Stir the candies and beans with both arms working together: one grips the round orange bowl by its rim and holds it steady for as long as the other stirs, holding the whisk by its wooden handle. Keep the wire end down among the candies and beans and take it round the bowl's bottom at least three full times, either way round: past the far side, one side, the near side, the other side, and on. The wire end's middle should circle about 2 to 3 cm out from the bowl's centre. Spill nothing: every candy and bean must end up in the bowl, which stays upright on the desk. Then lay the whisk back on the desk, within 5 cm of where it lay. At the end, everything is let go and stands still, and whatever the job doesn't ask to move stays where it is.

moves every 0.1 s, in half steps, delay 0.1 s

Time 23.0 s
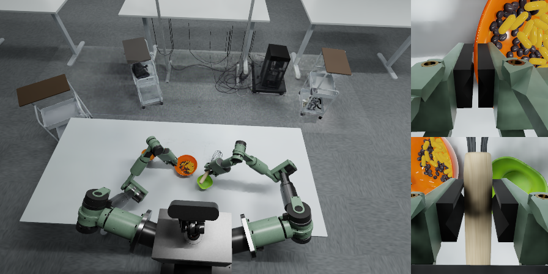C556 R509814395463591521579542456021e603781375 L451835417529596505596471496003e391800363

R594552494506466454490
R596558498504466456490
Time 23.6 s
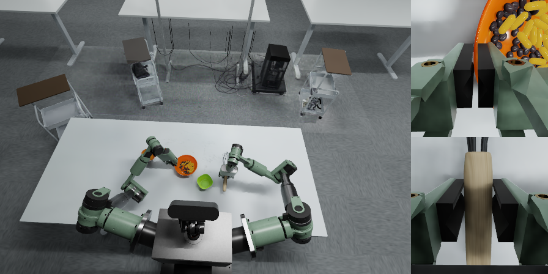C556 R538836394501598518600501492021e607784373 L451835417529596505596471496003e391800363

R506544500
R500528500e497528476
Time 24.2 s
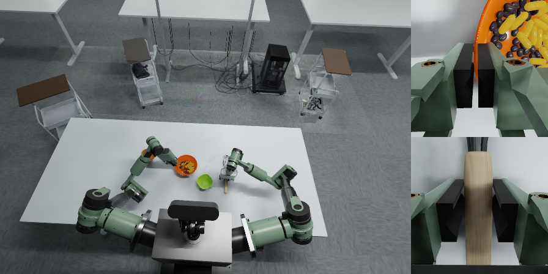C556 R539843395501598518600500492021e608789368 L451835417529596505596471496003e391800363

hold
R500500500500500500531 L500500500500500500533
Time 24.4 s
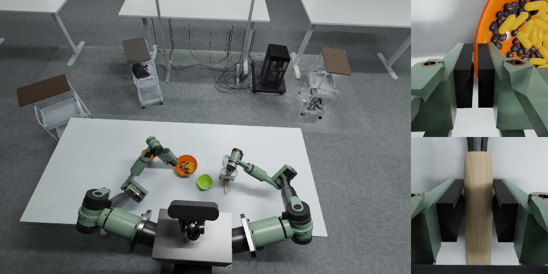C556 R539843395501598518600500492021e608789368 L451835417529596505596471496003e391800363

R500500500500500500531 L500500500500500500533
R500500500500500500527 L500500500500500500527
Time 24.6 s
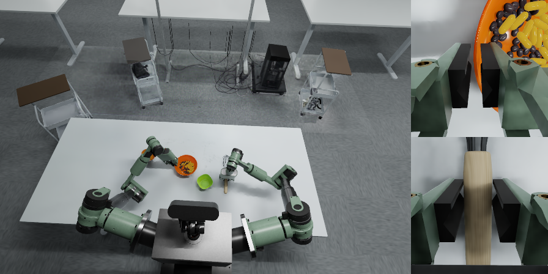C556 R539843395501598518600500492042e608789368 L451835417529596505596471496026e391800363

R500500500500500500509 L500500500500500500509
hold
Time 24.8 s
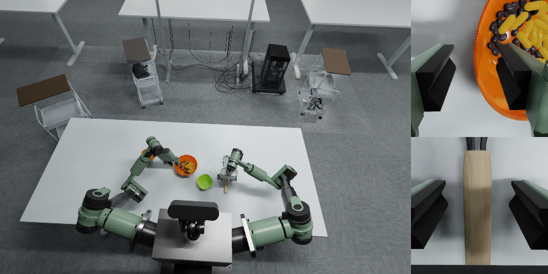C556 R539843395501598518600500492050e608789368 L451835417529596505596471496034e391800363

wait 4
R500490498 L496490500
R500480496 L494480500
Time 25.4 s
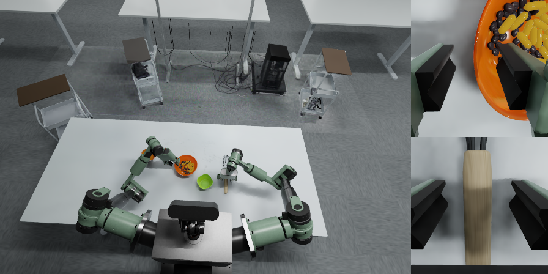C556 R539843394502598518600500492050e608789368 L451834416529596504596471496034e391800364

R498456492 L488460499
R498438490 L482440497
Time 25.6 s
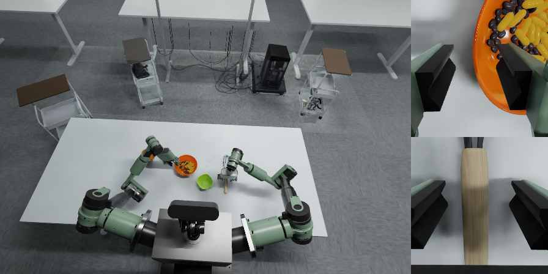C556 R539839393502598518600500491050e606788370 L450830416529596504596471496034e391799365

R498432490e464496508 L480434499
R497432488e458498506 L480434499e496470536
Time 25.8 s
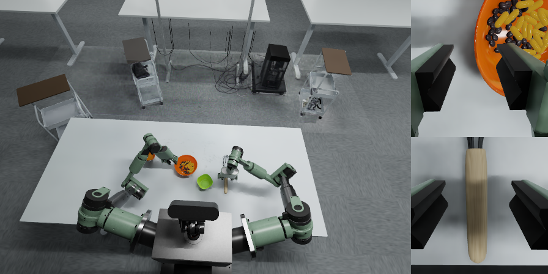C556 R539833393502598518600500492050e604787371 L448825416529596504596471496034e391797368

R496452492 L486452499e493476528
R498472496 L492472500
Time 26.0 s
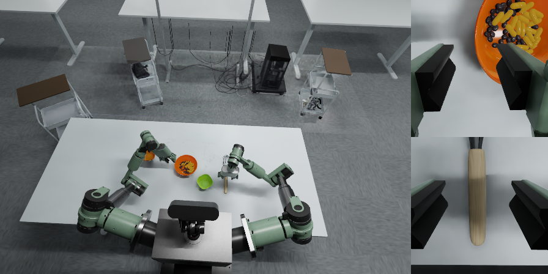C556 R539827391502598518600500492050e601787371 L446818415529596504596471496034e391795371

R500486498 L496488500
R500496498
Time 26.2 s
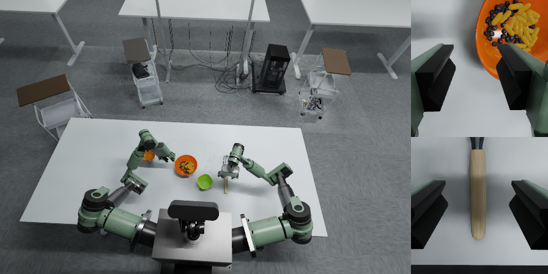C556 R539825391502598518600500492050e599786372 L446816415529596504596471496034e391794372

Re494506494
hold
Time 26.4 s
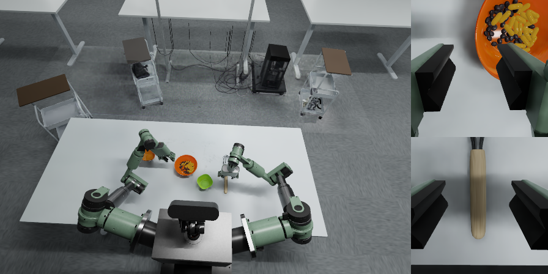C556 R538824391502598518600500492050e599786372 L446816415529596504596471496034e391793372

hold
hold
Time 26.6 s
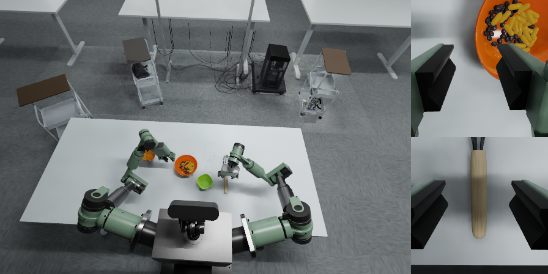C556 R538824391502598518600500491050e599786372 L446816415529596504596471496034e391793372

hold
hold
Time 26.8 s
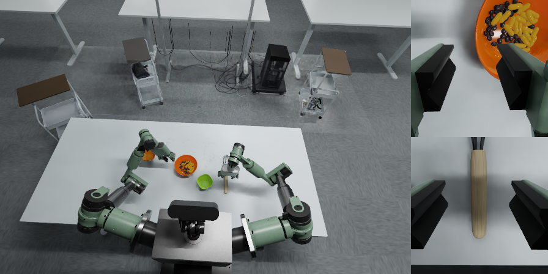C556 R538824391502598518600500491050e599786372 L446816415529596504596471496034e391793372

hold
hold
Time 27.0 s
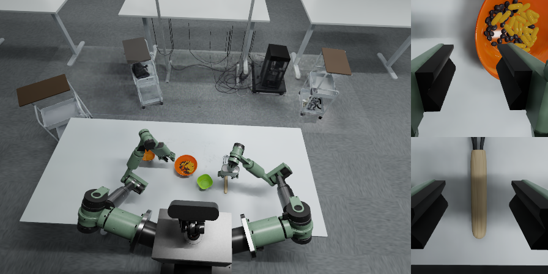C556 R538824391502598518600500491050e599786372 L446816415529596504596471496034e391793372

hold
hold
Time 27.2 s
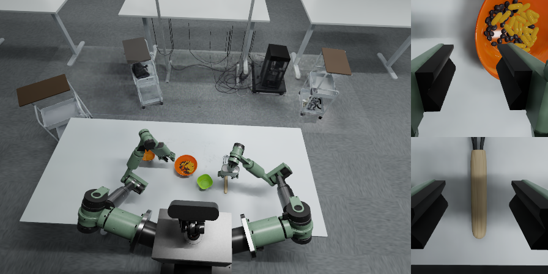C556 R538824391502598518600500491050e599786372 L446816415529596504596471496034e391793372

hold
hold
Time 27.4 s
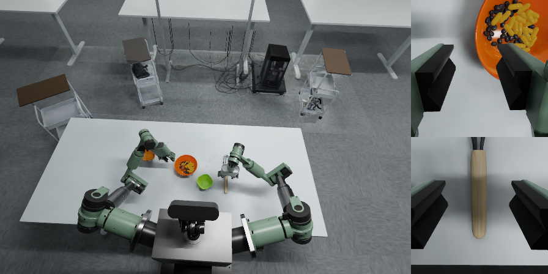C556 R538824391502598518600500491050e599786372 L446816415529596504596471496034e391793372

hold
hold
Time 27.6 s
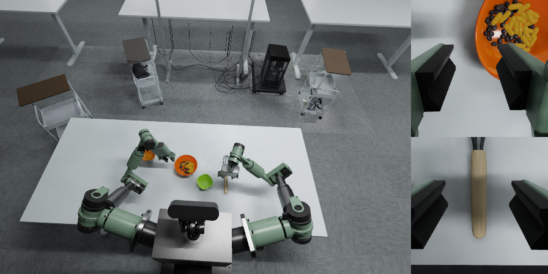C556 R538824391502598518600500491050e599786372 L446816415529596504596471496034e391793372

hold
hold
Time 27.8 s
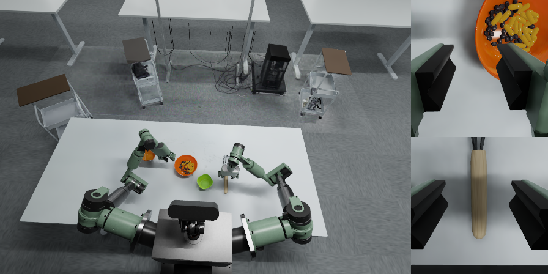C556 R538824391502598518600500491050e599786372 L446816415529596504596471496034e391793372

done
